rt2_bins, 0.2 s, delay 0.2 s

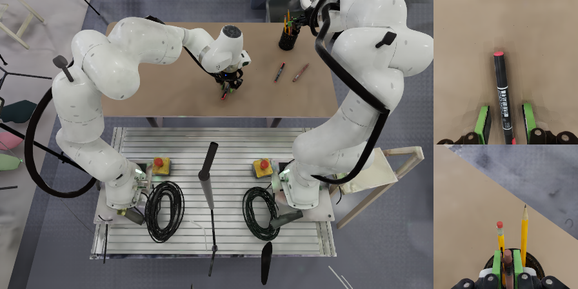R 701 -384 137, 54 54 -64, 71 -71 0, 9. L 408 -71 12, 0 1 -100, -38 -93 -1, 34. Camera -254 -18 960, 36 0 -93, 0 -100 0

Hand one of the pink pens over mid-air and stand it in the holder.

0 128 127 126 128 128 128 255 128 128 128 128 128 128 149
